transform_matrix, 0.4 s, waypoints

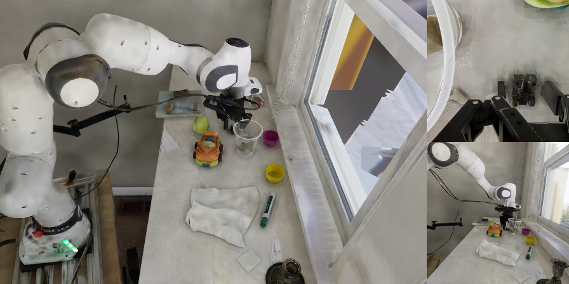R 620 128 10, 0 0 -100, -63 77 0, 49. Camera 300 -603 742, 22 67 -71, 95 -32 0
matrix: -0.773 -0.634 0.002 0.620 -0.634 0.773 -0.002 0.128 0.000 -0.003 -1.000 0.010; gripper: 0.049

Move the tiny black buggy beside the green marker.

matrix: -0.775 -0.632 0.002 0.622 -0.632 0.775 -0.001 0.128 -0.001 -0.002 -1.000 0.010
